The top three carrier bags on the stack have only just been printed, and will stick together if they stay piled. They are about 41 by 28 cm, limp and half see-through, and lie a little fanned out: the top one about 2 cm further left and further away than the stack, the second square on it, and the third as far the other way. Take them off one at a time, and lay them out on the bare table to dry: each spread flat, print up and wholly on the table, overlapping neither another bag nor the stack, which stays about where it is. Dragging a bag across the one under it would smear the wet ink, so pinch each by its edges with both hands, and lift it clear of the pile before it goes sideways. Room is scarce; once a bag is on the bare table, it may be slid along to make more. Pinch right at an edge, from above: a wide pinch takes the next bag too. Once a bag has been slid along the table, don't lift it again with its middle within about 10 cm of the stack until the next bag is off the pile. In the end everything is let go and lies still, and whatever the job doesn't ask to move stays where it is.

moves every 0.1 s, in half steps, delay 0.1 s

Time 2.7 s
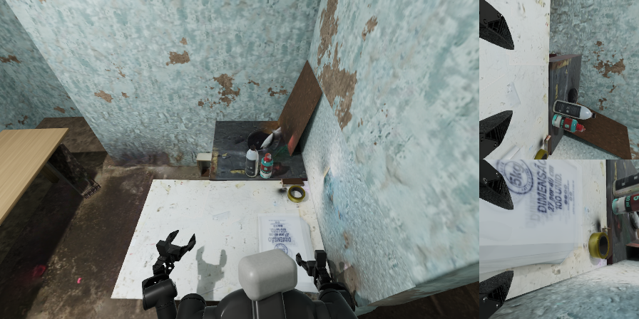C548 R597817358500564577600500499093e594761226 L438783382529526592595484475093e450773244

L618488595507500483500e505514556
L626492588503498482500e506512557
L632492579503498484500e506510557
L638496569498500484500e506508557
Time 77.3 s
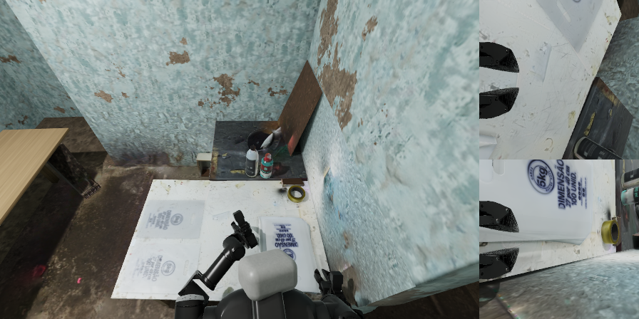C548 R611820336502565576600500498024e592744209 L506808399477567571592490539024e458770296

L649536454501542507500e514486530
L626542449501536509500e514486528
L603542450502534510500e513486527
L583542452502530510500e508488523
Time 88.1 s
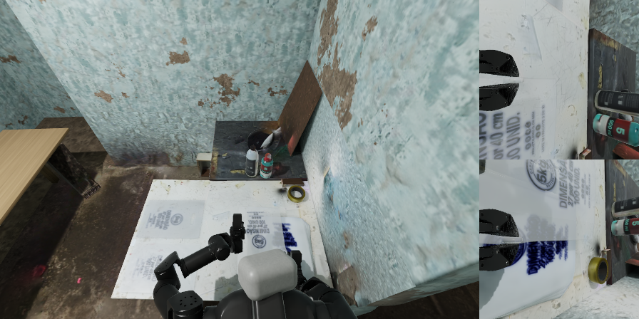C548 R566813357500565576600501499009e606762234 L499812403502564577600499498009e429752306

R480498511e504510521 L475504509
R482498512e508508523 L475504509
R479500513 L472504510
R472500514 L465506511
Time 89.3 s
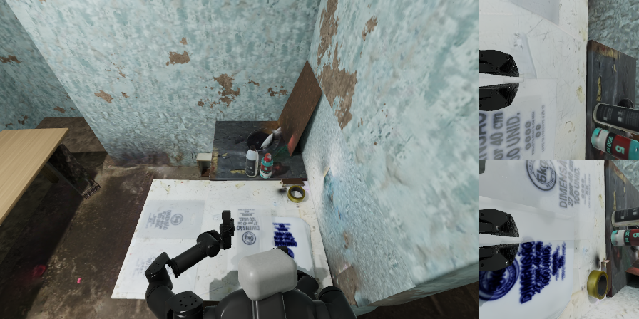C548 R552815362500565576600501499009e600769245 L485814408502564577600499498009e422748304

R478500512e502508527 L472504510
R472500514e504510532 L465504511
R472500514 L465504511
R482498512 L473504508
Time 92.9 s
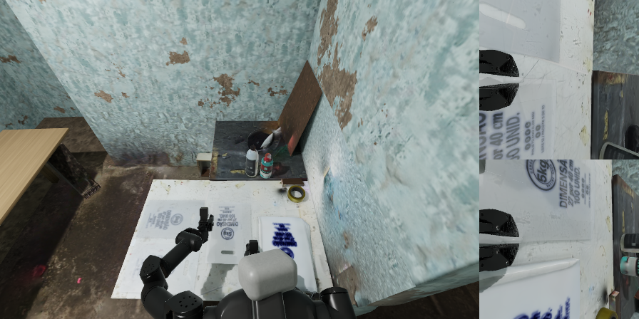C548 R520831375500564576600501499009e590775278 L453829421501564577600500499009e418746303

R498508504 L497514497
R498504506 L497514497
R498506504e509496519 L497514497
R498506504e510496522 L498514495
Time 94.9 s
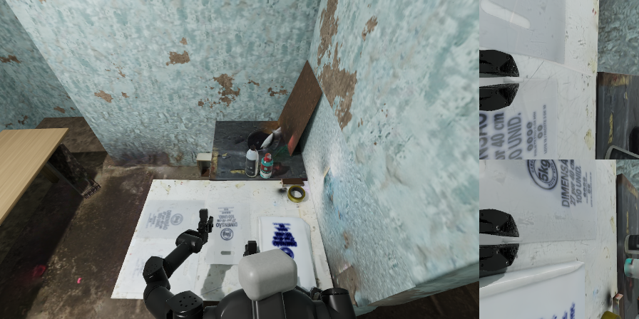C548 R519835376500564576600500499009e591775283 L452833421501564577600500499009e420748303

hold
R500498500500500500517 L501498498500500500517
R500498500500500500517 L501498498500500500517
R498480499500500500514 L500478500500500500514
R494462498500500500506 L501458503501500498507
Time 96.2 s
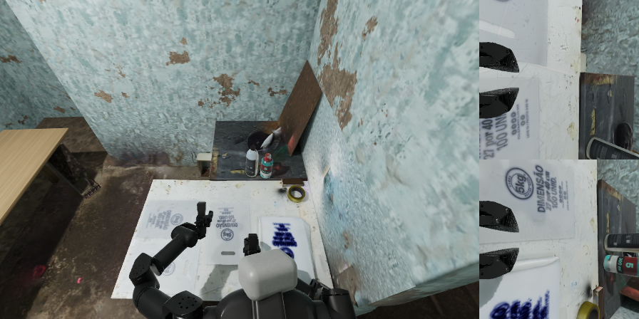C548 R519813377501564577600500499024e594773287 L452813420501564577600500499024e411739302

R497504497 L501494503
R496504494 L501494503
R497502497 L501494503
L499494502
L499496502
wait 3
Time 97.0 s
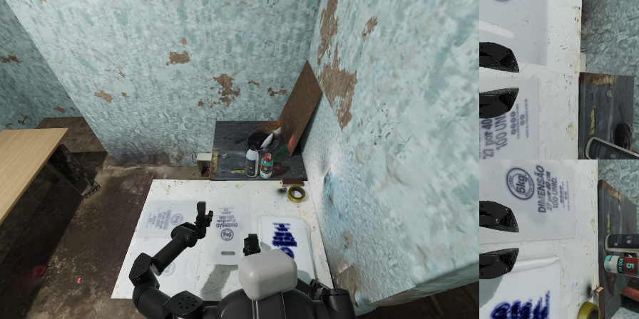C548 R519813377501564577600500499024e594773287 L452813420501564577600500499024e411739302

hold
hold
hold
hold
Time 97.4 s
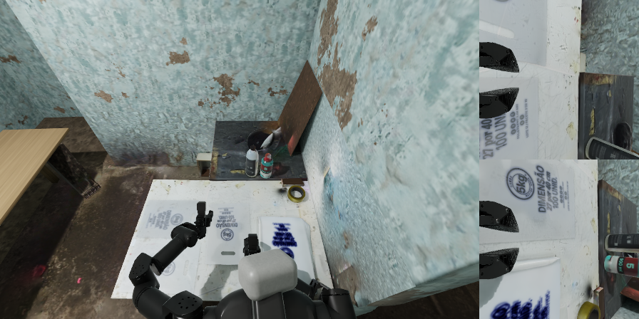C548 R519813377501564577600500499024e594773287 L452812420501564577600500499024e411739302

hold
hold
hold
hold
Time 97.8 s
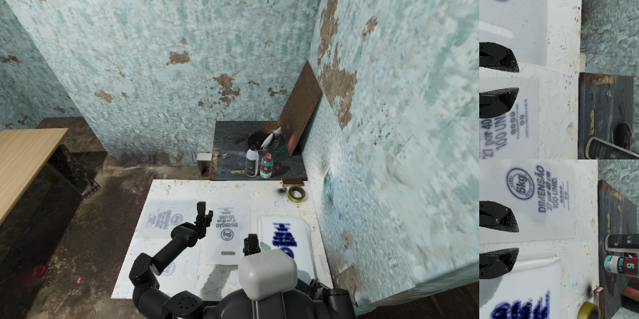C548 R519813377501564577600500499024e594773287 L452812420501564577600500499024e411739302

hold
hold
hold
hold
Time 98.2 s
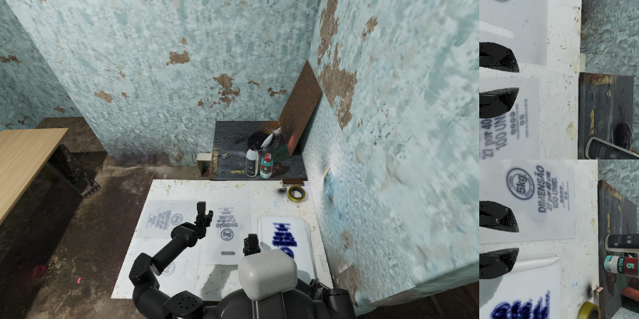C548 R519813377501564577600500499024e594773287 L452812420501564577600500499024e411739302

done
